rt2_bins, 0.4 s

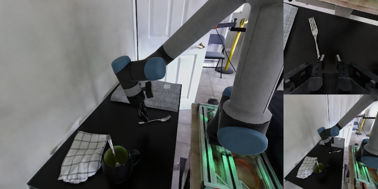R 360 41 81, -29 -12 -95, -30 95 -3, 26. Camera 205 523 533, 28 -79 -54, -95 -32 -3

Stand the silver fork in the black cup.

0 128 122 112 124 141 140 177
